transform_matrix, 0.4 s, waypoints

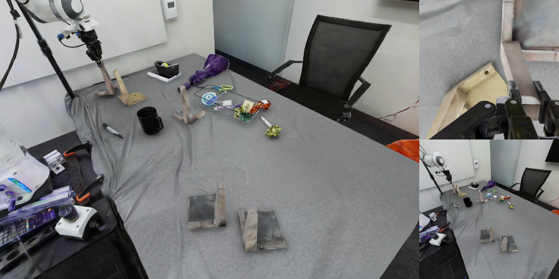R 415 480 198, 2 3 -100, 53 84 3, 19. Camera 263 -713 611, 40 62 -68, 81 -59 -6
matrix: -0.845 0.535 0.019 0.415 0.535 0.844 0.028 0.480 -0.001 0.033 -0.999 0.198; gripper: 0.019

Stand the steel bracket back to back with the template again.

matrix: -1.000 0.012 -0.009 0.392 0.011 0.999 0.043 0.358 0.010 0.043 -0.999 0.217; gripper: 0.000
